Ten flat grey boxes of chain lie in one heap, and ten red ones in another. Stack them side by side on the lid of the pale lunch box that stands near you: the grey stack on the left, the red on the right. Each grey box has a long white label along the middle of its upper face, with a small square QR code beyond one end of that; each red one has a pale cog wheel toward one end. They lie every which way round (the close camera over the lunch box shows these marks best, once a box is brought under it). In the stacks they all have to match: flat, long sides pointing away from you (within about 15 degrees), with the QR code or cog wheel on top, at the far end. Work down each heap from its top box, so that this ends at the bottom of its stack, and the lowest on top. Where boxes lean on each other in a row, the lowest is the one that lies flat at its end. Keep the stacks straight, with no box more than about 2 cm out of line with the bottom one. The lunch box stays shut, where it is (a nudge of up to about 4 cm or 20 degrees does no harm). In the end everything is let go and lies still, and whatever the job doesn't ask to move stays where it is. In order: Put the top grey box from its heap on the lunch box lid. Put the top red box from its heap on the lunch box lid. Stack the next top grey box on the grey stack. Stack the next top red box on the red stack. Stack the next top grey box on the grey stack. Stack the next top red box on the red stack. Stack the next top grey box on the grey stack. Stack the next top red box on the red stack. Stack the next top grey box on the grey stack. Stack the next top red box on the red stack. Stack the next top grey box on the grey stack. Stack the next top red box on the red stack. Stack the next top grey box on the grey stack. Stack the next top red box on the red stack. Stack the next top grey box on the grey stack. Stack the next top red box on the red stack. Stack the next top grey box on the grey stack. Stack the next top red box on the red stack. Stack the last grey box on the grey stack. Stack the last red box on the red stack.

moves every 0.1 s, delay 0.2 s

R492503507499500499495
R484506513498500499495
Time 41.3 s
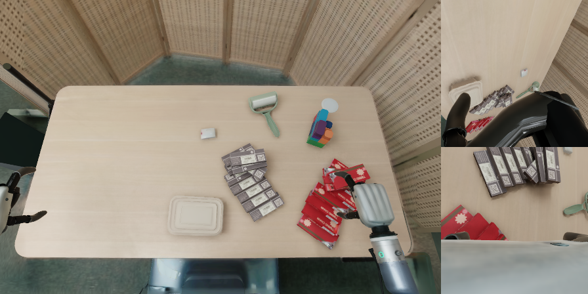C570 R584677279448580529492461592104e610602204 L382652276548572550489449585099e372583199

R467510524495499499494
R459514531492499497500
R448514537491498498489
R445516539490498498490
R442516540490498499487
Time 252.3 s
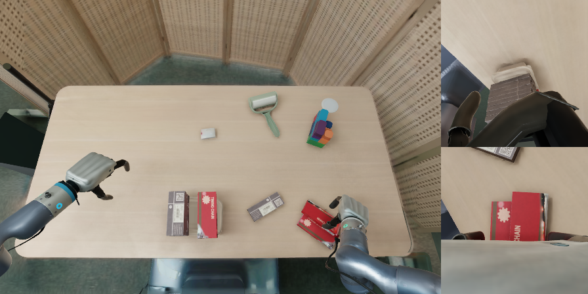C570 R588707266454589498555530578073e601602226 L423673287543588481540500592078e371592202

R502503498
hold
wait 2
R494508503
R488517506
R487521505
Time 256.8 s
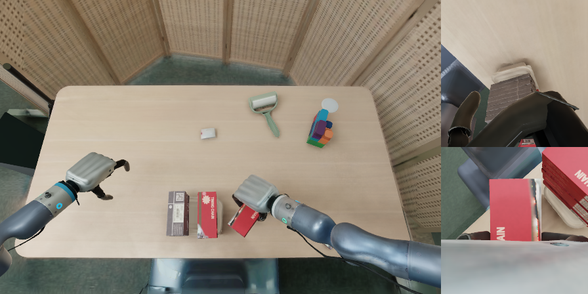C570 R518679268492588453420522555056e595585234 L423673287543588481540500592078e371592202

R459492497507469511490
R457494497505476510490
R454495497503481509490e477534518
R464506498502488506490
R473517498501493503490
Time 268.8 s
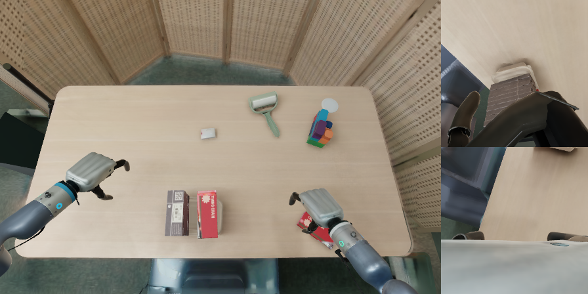C570 R559688263454586475475515596074e610598192 L423673287543588481540500592078e371592202

R546525478505538503500
R540526482505535502500
R536527485506532502500
R531528487505526501500
R526528489503521499500e476530495
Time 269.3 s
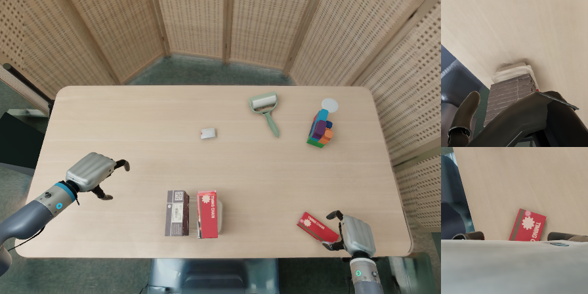C570 R583700254447583516536505593074e599618164 L423673287543588481540500592078e371592202

R512525493502514499500e483524502
R499521497502508499500
R495511500501503500500
R498504500
hold
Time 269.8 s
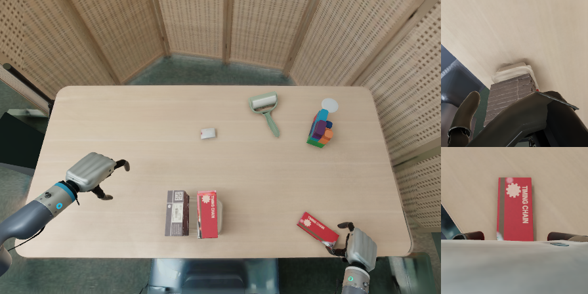C570 R591712250454582535561500580074e587632160 L423673287543588481540500592079e371592202

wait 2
R495509503
R490517507
R489521508
R492521506
R496516503500499500490
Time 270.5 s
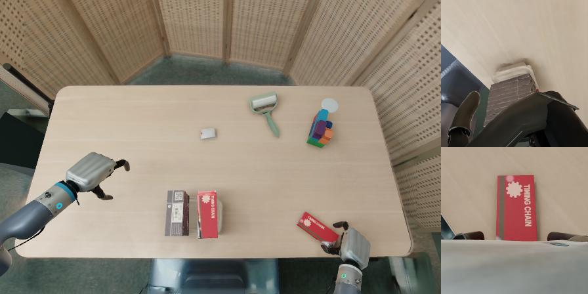C570 R589717252455582535561500579074e585635162 L423673287543588481540500592079e371592202

R497512502500499500490
R499506501500500500460
R498502500500500500460
R498500500500500500478
R499500500500500500478
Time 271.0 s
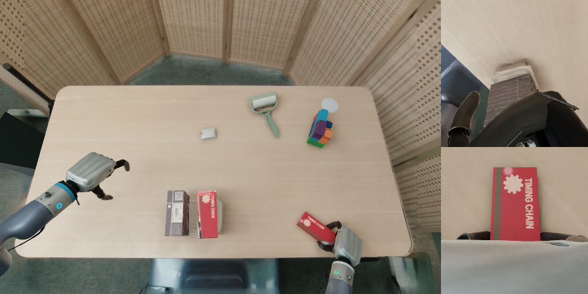C570 R588723253455582535561500579054e583639165 L423673287543588481540500592079e371592202

R499500500500500500478
R499494500
R499488500
R501477500e512488496
R503470500e514484494
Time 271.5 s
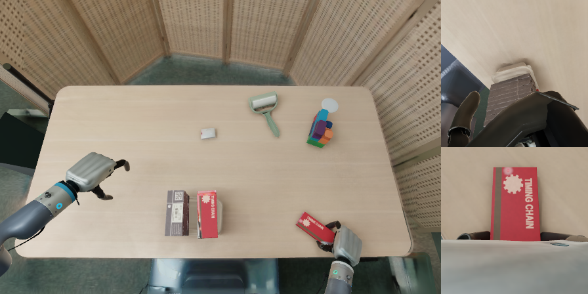C570 R587722253455582534561500579054e583639164 L423673287543588481540500592079e371592202

R503480501
R501493500
hold
hold
hold
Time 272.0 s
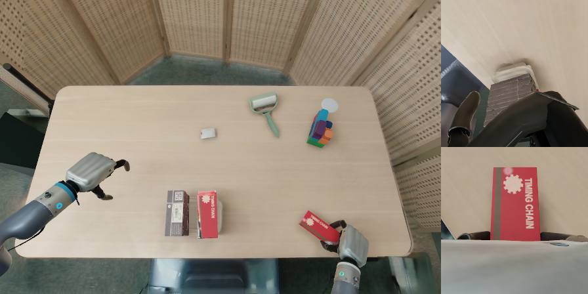C570 R587714253455582535561500579054e587635163 L423673287543588481540500592079e371592203

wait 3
R495492505501497502490 L507498501499499500500
R489485510501494504490 L515496502498499500500
R478478519502489508490 L525494503497499500500
R468473526503484512490 L529494504496497501500
R460469531503480514490 L535493505495496501500
R456469533502478514490 L539493506494496500500
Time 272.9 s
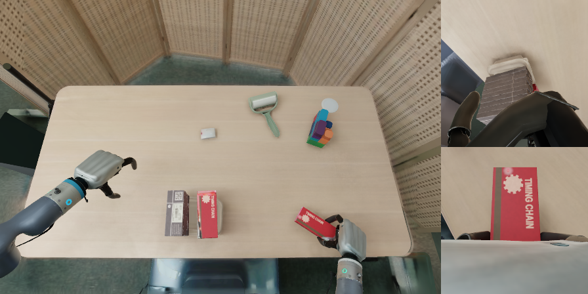C570 R580707258444577531552504585054e592630165 L431671288544587479538503592079e373589210

R453468535501478512490 L543493506495495500500
R453468535500479510490e528473554 L545492506496494500500
R451468536500482505490 L546493506497493499505
R451469536501484500490 L546494506499492498505
R447468536502486496490 L547495504501491497500
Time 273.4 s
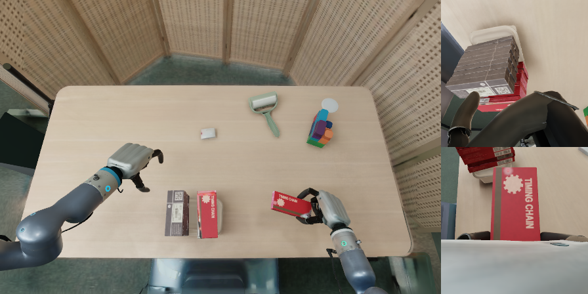C570 R557692273421561507518511598054e605617185 L452667292547585476529511595079e385583232

R448469535503489492490 L547494505502490497500
R446468534504492490490 L547494505503490498500
R445468533505493488490e464487582 L547495506504490498500
R450472528505495488490e457490572 L548496505505490498500
R456476523505496488490 L548497505505490499500
